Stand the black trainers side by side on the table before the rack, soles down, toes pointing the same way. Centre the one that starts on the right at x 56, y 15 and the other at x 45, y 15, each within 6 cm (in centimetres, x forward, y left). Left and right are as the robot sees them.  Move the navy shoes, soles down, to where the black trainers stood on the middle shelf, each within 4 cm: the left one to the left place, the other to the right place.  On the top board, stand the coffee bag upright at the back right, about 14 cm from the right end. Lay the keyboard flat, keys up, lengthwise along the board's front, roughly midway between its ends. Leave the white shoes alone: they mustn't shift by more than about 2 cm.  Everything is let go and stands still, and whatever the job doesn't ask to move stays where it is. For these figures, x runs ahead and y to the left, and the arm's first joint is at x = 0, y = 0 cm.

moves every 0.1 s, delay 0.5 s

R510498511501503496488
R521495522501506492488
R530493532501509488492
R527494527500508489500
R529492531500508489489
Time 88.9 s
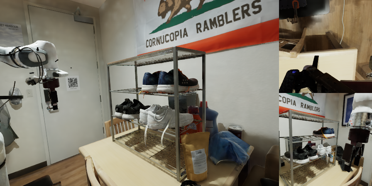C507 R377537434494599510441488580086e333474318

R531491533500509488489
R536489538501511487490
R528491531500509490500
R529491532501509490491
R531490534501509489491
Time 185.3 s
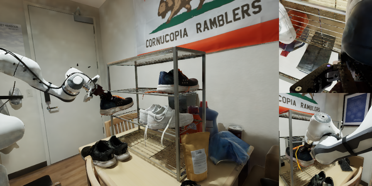C507 R453541492572564526442534574008e332477388

R518507507502502499492
R516506506503503499492
R515506505503503499492
R514506505503502499492
R514506505503502499492
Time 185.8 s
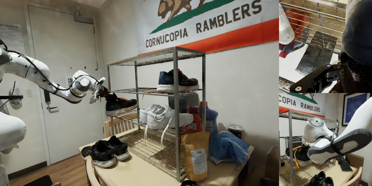C507 R459546495572564525443535574008e337479395

R513505504503502499492
R512502504503502499492
R511500504503502499492
R510498504503502498492
R510498505503502498492
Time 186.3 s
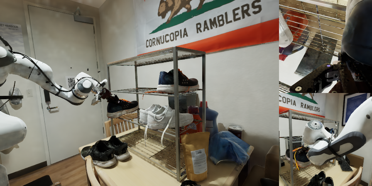C507 R461549496572565525443535574008e339480397

R510498504503502498492
R510498504503502499492
R510498503502502498492
R507498502
R504498502
hold
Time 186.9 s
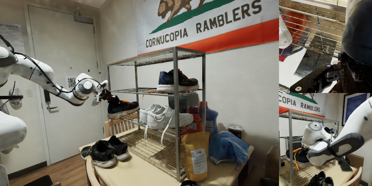C507 R462550496572565525443534575008e340480398

hold
hold
hold
hold
hold
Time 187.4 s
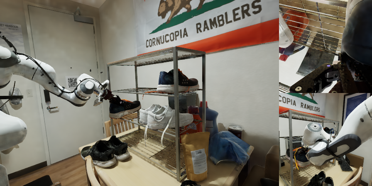C507 R465550497573564525445533576008e342480399

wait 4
R499500499500500501534
R499500499500500501534
R499500498500500501532
R498504497499500501524
R497506497499500501515
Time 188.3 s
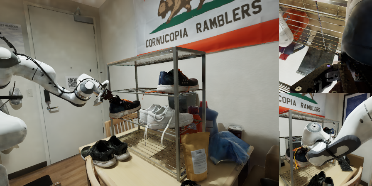C507 R464550497573563525445534576008e341481400

R497506497499500501506
R497506497
R497506497
R497506497
R497506497
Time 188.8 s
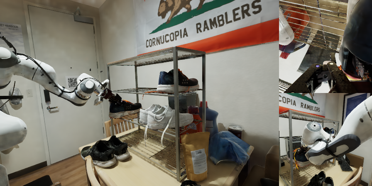C507 R465548498574562526445533577042e341481400

R497506497
R497506497
R497506498
R490498493
R482490489499500502500
R473483484498501502500
R467475482
R474469474499502502500
R482468466500503502500
R491473467501503502500
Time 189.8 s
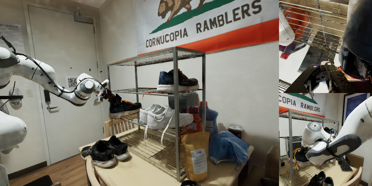C507 R464548496574563525445534577041e339480397

R506467462503502502500
R519460458505502501500
R530451453507502501500
R536447453509501501500
R538446454510500501500
